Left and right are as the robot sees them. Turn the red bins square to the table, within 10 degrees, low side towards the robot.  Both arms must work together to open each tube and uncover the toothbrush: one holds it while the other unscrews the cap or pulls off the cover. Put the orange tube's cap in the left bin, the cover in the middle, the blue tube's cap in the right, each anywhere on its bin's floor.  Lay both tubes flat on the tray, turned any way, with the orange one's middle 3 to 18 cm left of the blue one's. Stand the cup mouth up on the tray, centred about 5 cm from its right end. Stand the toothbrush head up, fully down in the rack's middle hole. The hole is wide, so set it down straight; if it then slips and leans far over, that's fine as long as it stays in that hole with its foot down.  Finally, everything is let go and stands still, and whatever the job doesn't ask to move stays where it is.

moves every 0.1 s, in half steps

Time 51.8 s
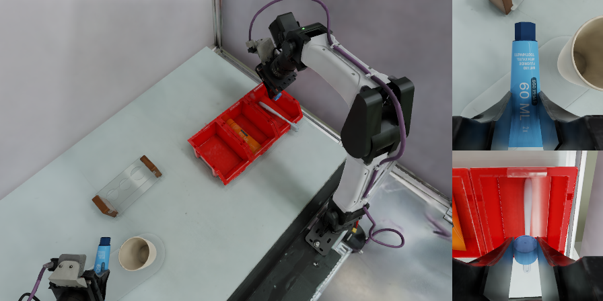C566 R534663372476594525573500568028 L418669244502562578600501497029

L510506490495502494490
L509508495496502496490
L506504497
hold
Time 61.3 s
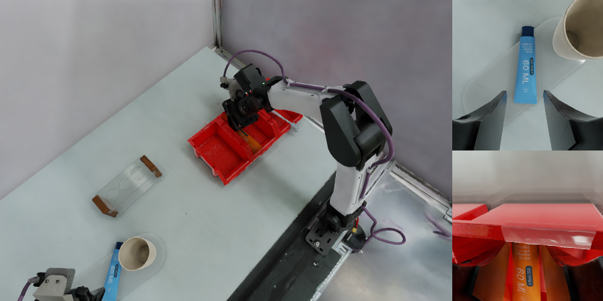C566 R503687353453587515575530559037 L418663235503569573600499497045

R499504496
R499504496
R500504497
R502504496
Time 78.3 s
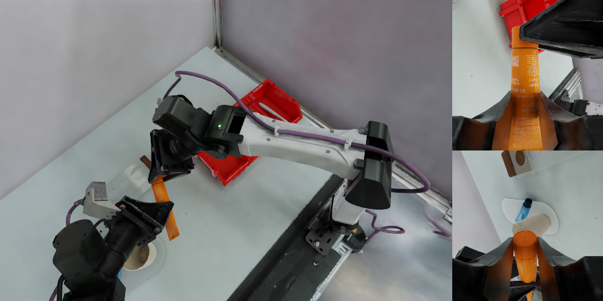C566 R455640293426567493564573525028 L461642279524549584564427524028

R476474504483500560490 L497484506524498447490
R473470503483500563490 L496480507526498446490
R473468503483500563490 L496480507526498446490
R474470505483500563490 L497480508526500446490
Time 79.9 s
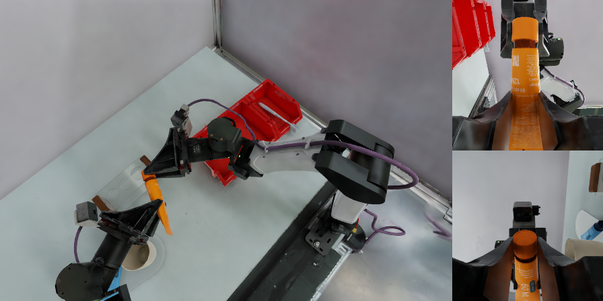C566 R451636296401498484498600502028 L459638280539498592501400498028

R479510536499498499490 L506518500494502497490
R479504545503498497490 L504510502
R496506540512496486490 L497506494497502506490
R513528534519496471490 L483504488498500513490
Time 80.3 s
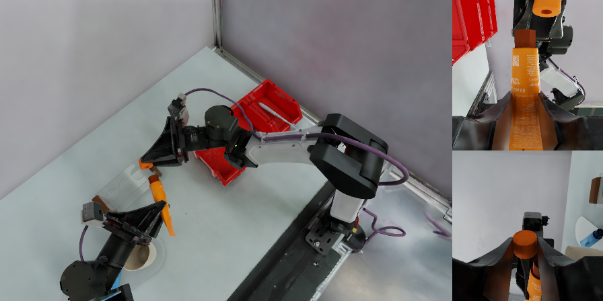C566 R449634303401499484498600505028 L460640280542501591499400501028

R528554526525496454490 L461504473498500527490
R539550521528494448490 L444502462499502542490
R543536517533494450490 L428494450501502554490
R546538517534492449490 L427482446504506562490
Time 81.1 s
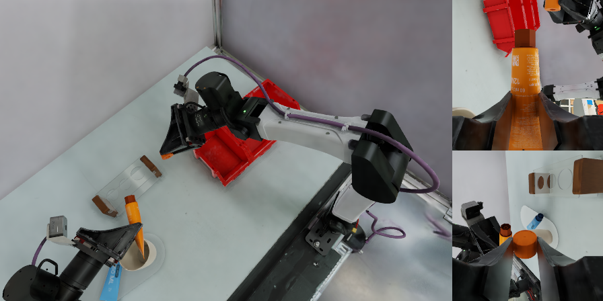C566 R459640312410542486535587534028 L444647268541524588538408508028

R562558522534496443490 L437490436500514564490
R566560523533496441490 L438486435501514565490
R566560526533496441490 L437484433501514565490
R567562527534496440490 L440486433498514565490
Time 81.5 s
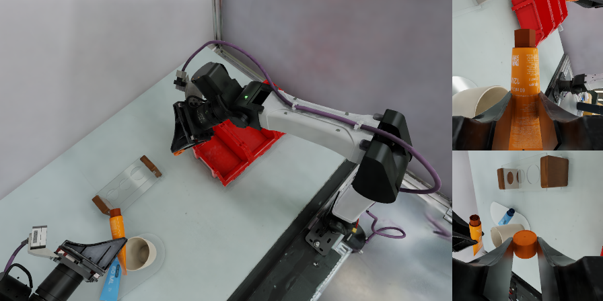C566 R465642315419558492549574547028 L435649261538535585558419508028

R567570530533496439490 L435488435498514565490
R568578532530496436490 L432488434498512568490
R568584532532496434490 L430494434497512566490
R570584530532496434490 L428500433497510566490
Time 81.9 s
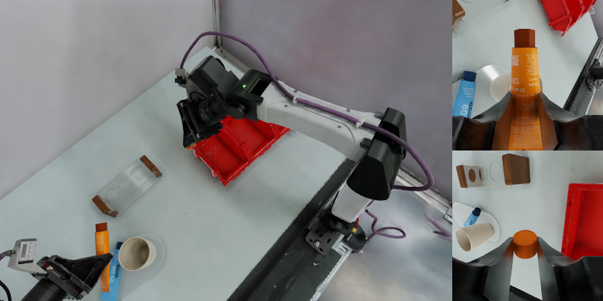C566 R473646321435576504563551559028 L426651252531548582579439505028

R571582532532496434490 L427504434495510568490
R570578533531494437490 L424508437495510568490
R567578533530494439490 L424514440495512568490
R566580534530494439490 L425522441497512566490
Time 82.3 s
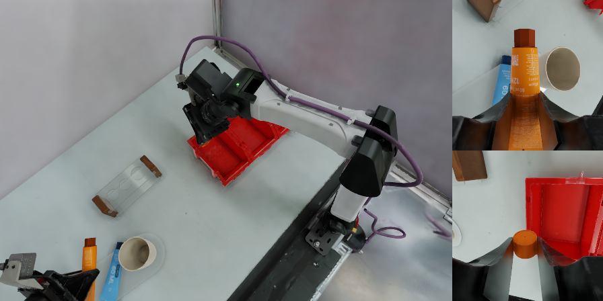C566 R481653326454587515571526565028 L416657244521558579593462503028

R553566527524494450490 L441514452499510554490
R542554521518494461490 L452524455499508545490
R534542512512496469490 L457520463500506541490
R527538508509496472490 L457518466502504540490
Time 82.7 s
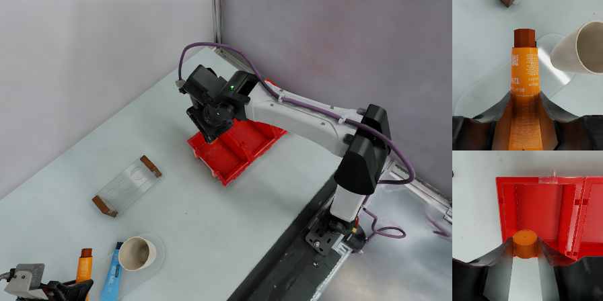C566 R486657330464590523573512567028 L411664239515563577597477500028

R525540504506498475490 L457510472502504537490
R525542501504498475490 L458500476503502535490
R521540496502498476490 L464490482503502530490
R520540495501496477490 L468490484505502526490
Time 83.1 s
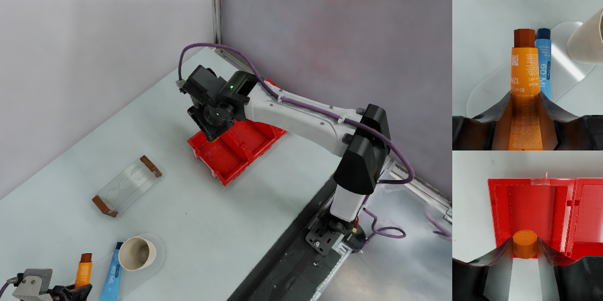C566 R487657332467591526573508568028 L409669236510564576599487498028

R519538493499496479490 L471488484505500523490
R517536492498496480490 L471490484504500521490
R516536491498498480490 L472490482502500520490
R516536491498498480490 L472490482502500520490
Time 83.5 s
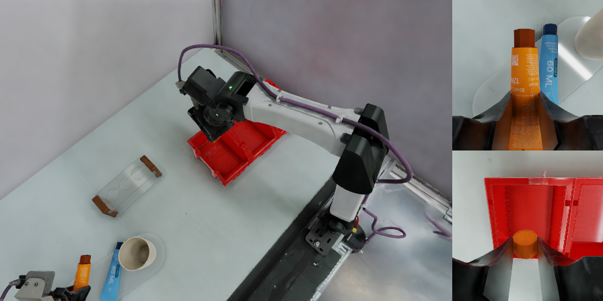C566 R487659332469592526573506568028 L407670236508564576600492497028

R514532492498498483490 L474490484502500520490
R510518493500498489490 L479488484501498516490
R507504499 L481484488502498514490
R503498500 L482478490504498513490
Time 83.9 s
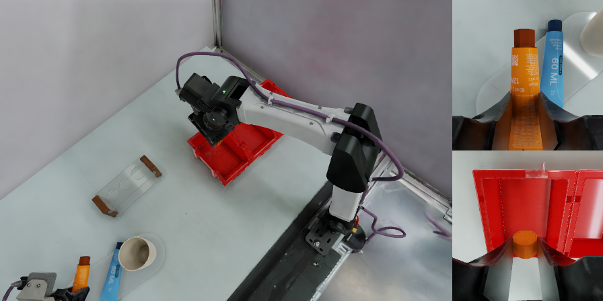C566 R489662331475594525572501569028 L406672235506565576600494496028

L482478490503498511490
L483478488503498511490
L486478491503498509490
L492482494501500507490
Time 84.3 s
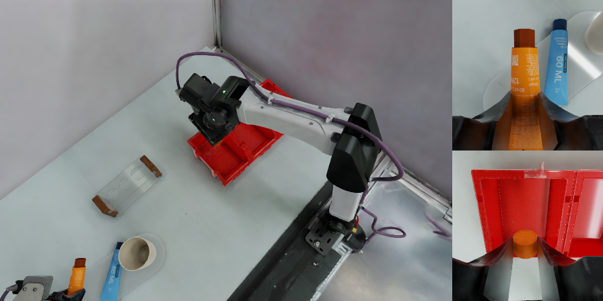C566 R489662331475594525572501569028 L404670234503564577600498497028

L496490498
hold
hold
hold
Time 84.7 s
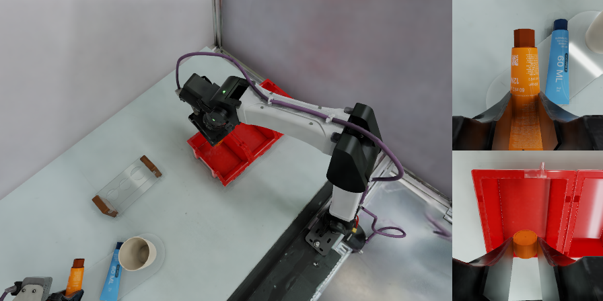C566 R489662331475594525572501569028 L404669233503564577600500497028

hold
hold
L497498503
L497496503
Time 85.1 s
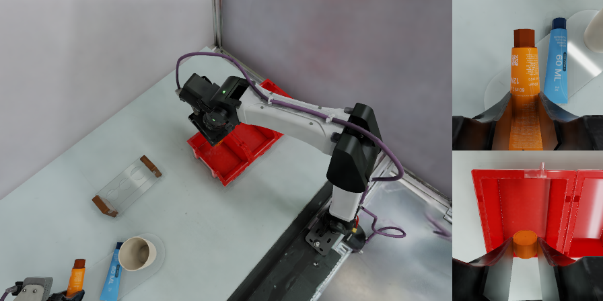C566 R489662331475594525572501569028 L404669233503565576600499497028

L497496503
L497496503
R499514499497502500490 L497512500
R496528498 L497526497499500499490
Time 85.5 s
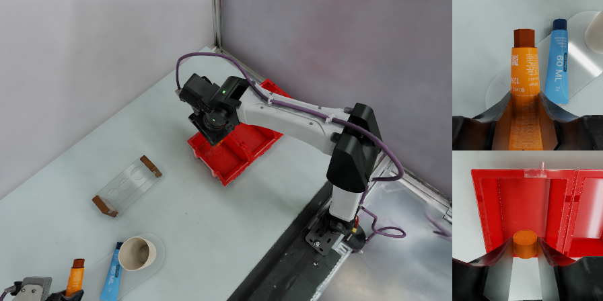C566 R489663331476594525572501569028 L404669233503564577600499497028

R492558500496502498490 L497554491496500498490
R487580501494502497490 L497580489492500497490
R484576504 L502584487492500497490
R483588505 L509592486492500494490
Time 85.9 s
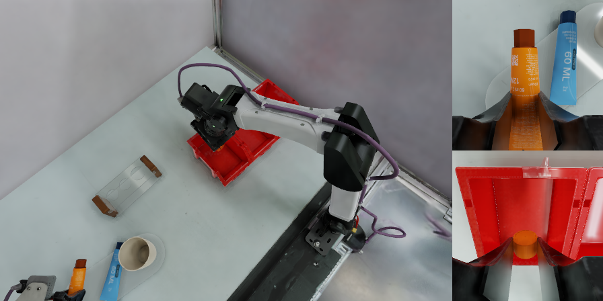C566 R490671330478595523572500569028 L403675233503566575600499497028

R486596505 L509588489
R486576505 L506568492
R483564505 L507560493
R480550508 L509548495
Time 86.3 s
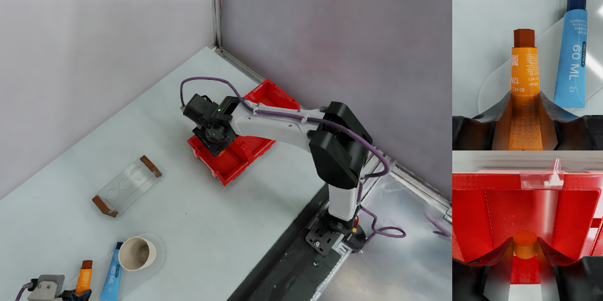C566 R490680330478595523572500569028 L402682232503567575600499497028

R483544505 L510544493
R490544501 L514544492
R492536500 L516540491
R493528501 L516536491
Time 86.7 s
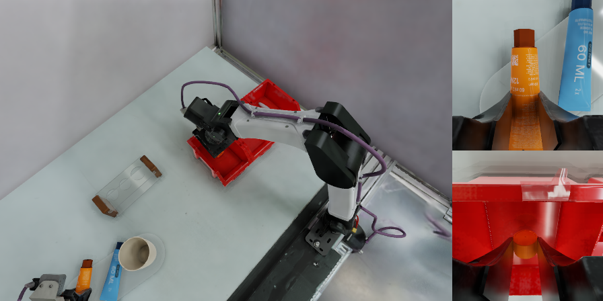C566 R489683331477594524572500569028 L402684233502566575600500497028

R493524501497504500514 L517534489496502496518
R494522500497504500509 L517534489496502496518
R496524498496504498509 L519534488496500496517
R497524497 L517532489497500494500
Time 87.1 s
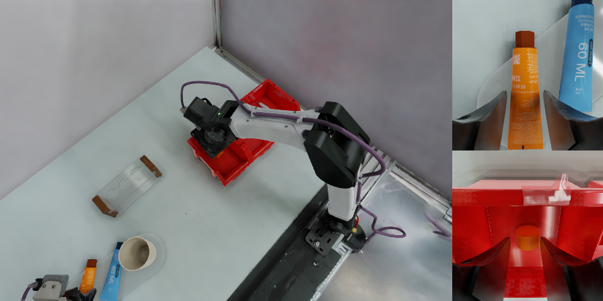C566 R488684331476594524573500569037 L402685233502566575600500497045

R497522497 L514522492
R497512497 L506510497
L506506497
R497486500 L507494496
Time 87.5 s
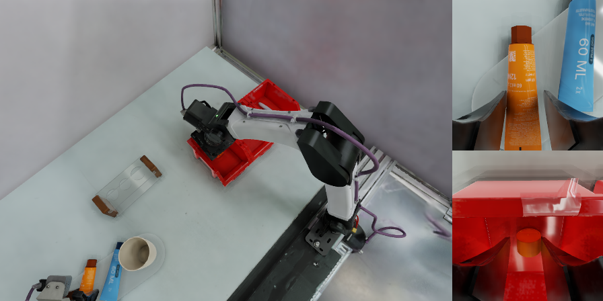C566 R488687330478595523574501568037 L403687232503567575600500497045

R499474501 L507484493
R499436501 L507456487
R499398501 L506428480
R505360509 L505390473
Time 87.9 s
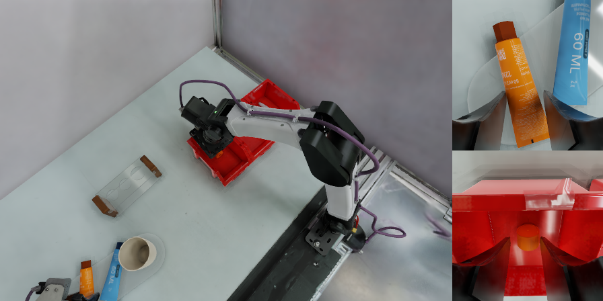C566 R487682331478595522574501568037 L404685229504568573600497497045

R519340512 L498354474
R555372523501498501500 L493362484504502504500
R581408533503498500500 L500390489
R603444548503498500500 L513424490
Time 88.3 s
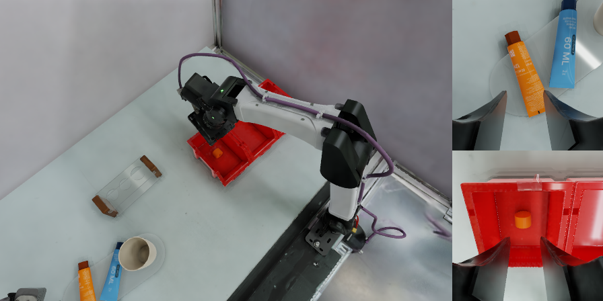C566 R488667334475594524574503567037 L402670227501568573600499499045

R584468536 L514450495502504496500
R578478533503494497500 L507452502504504502500
R571478535504490502500 L498450507508504506500
R581476542506490503500 L494452508508504509500
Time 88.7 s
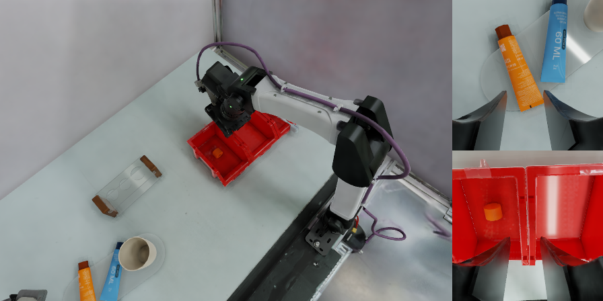C566 R502667340478595523575502566037 L404670225506570571600494498045

R565468540507494504500 L493452510508504509500
R561464547510494507500 L493450510508502509500
R560468546510490507500 L493454510510502507500
R572472550510490507500 L498470507507502504500
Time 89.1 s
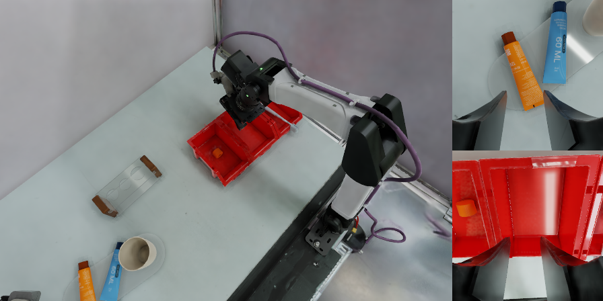C566 R511666347477594524575502566037 L403665226503568573600498497045

R560472543510492507500 L501488504
R558470544511492506500 L503504500
R557468543511490509500 L500506500
R569470550511490509500 L500506500
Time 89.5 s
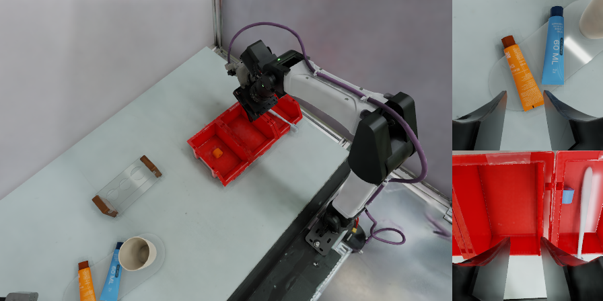C566 R519665353476594525575502566037 L403663226504567574600498496045

R561472541510492507500 L499506501
R557470540511492506500 L497506500
R546472531511488506500 L497506500
R544472532511488506500 L497506500
